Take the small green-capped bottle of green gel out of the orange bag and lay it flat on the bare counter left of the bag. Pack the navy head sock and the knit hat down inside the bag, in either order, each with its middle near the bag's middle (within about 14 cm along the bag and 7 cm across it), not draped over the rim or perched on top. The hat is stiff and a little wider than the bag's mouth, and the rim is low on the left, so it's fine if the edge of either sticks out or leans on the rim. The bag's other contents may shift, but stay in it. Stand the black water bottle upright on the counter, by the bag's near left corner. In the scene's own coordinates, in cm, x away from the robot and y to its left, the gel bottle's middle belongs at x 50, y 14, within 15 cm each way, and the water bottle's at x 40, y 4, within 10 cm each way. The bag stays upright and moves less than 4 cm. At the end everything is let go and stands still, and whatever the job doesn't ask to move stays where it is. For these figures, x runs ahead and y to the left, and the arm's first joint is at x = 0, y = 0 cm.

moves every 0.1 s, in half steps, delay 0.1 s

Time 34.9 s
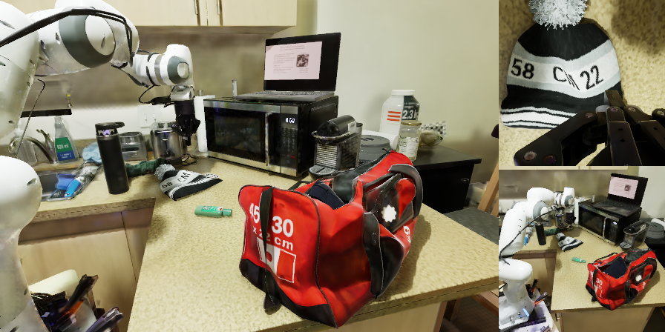C520 R437569505499600502563499577000e408487388

R503494468494496497500
R502494472494496497500
R502490474496496497500
R504488476
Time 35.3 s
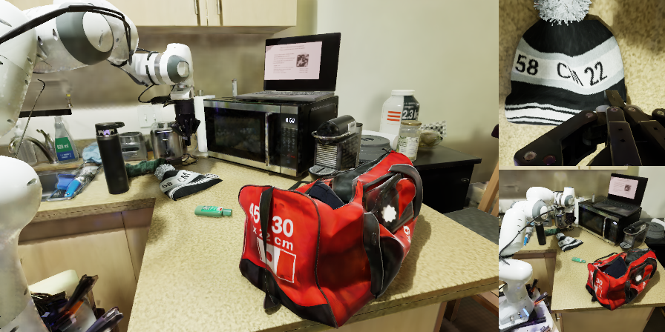C520 R437570503498600501563500578000e408485387

R501486482
R500490488
R499496494
hold
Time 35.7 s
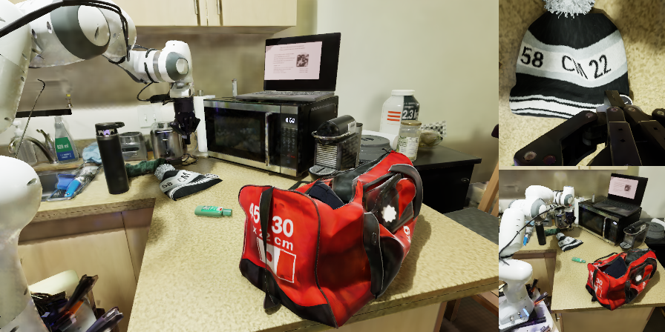C520 R437567500499600500562500578000e408483385

R500506502
R501504504
R503502507
R503502507
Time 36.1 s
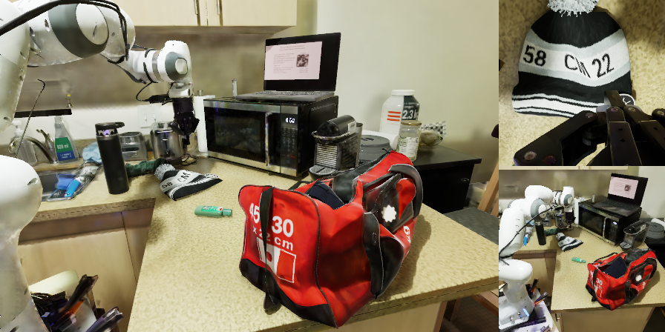C520 R437568499499600500562501578000e407482385

R503502507
R501502506
R501502506
R501502506
R480514513503498505540
R460526520504498511540
R441538527507496517540
R430546534510496524540
